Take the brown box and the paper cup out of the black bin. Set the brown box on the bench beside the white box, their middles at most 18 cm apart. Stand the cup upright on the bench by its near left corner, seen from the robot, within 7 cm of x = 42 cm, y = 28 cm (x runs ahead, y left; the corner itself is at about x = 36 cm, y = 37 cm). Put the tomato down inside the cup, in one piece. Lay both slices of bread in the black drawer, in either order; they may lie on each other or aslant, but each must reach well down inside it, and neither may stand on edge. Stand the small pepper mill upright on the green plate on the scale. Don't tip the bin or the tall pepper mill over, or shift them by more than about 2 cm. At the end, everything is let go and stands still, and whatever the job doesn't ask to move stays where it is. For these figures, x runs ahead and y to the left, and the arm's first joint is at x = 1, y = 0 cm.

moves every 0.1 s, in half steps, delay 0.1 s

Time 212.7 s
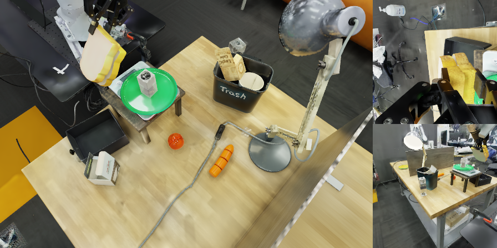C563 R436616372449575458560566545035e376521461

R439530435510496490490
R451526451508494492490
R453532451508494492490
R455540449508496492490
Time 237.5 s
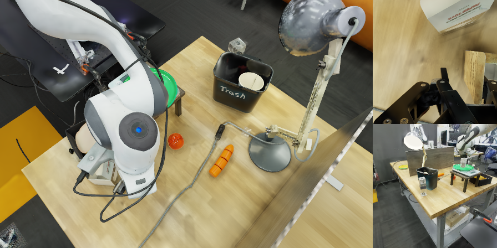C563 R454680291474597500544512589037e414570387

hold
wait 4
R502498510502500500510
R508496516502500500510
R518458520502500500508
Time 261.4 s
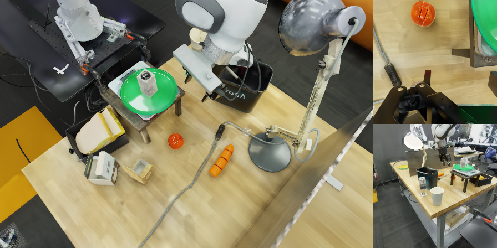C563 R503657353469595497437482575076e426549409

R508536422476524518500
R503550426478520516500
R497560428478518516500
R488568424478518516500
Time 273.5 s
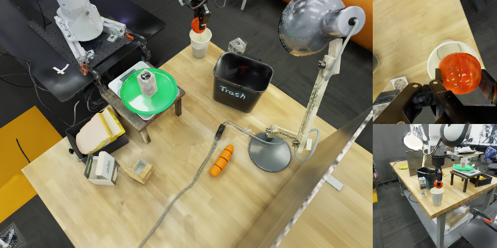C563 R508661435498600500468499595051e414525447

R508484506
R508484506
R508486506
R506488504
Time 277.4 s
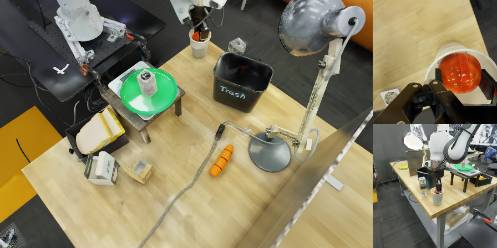C563 R509678436499600501469499595051e425532437

R504500498
R502498498
R500496498
R500496500
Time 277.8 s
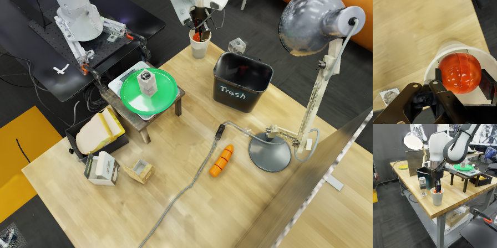C563 R510679436500600501469499595051e426533436

R498496500
R498496500
R498496500
R498496500
R498496500
R498496500
R498496500
R498496500
R498496500
R496498500
hold
R496500500
R496500500
R496500500
R496500500500500502514
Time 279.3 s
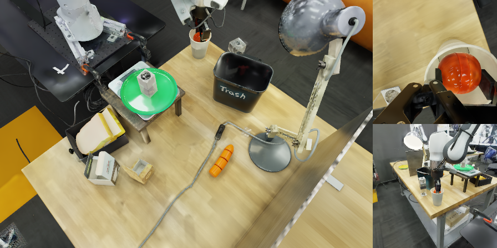C563 R510679436500600501469499595051e426533436

R496500500500500502508
R496500500500500502508
R496500500500500500505
R498500500500500500505
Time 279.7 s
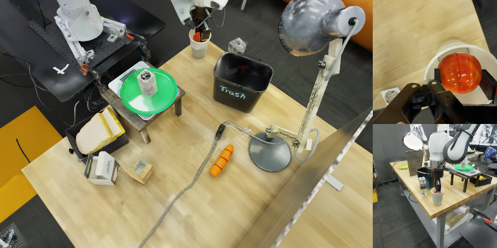C563 R510679436500600501469499595054e426533436

R498500500500500500505
R498500500500500500505
R498500500500500500505
R500500500500500500505
R500500500500500500505
R500496500500500500488
R500494500500500500488
R500458500500500500488
R500424502500500500490
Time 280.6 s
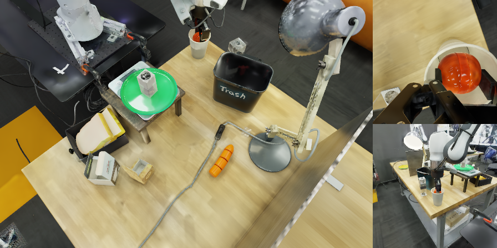C563 R510678436500600500469500595051e424532437

R500386500500500500506
R498360496498498500506
R498342494498498500528
R498334494498498500522
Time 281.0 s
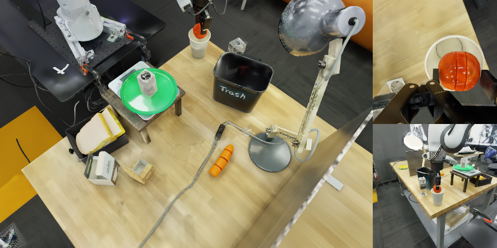C563 R510664437499600501470499595058e417527444

R498380496500498498521
R500428496500498498512
R500474496
hold
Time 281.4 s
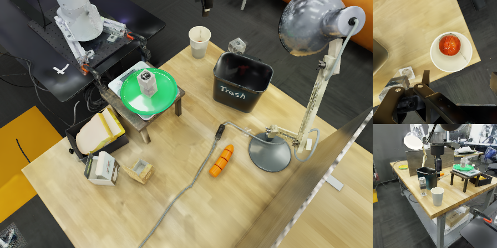C563 R509646436500600498470502595079e407523456

R504508498508498500500
R506508498508498500500
R508506498506498500500
R508504500
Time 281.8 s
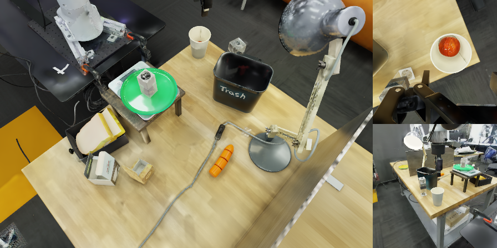C563 R509646436499600499470501595080e406522456

R510502504
R512498504
R510496504
R506496500
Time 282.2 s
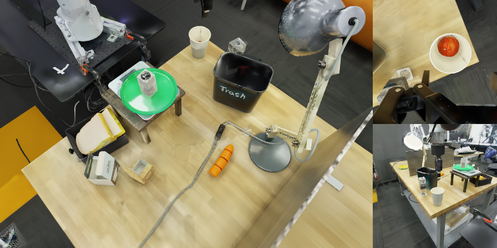C563 R509646436499600500469499595080e407523455

hold
hold
hold
hold
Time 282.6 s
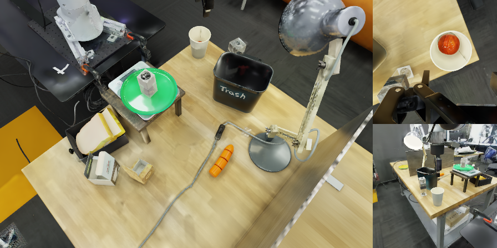C563 R510646436500600500469499595080e407523455

hold
hold
hold
hold
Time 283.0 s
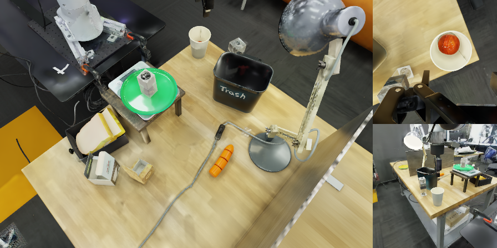C563 R510646436500600500469499595080e407523455

hold
hold
hold
hold
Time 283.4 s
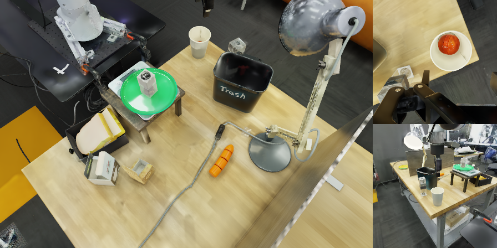C563 R510646436500600500469499595080e407523455

hold
hold
hold
hold
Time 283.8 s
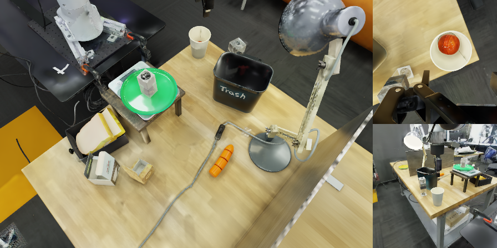C563 R510646436500600500469499595080e407523455

done
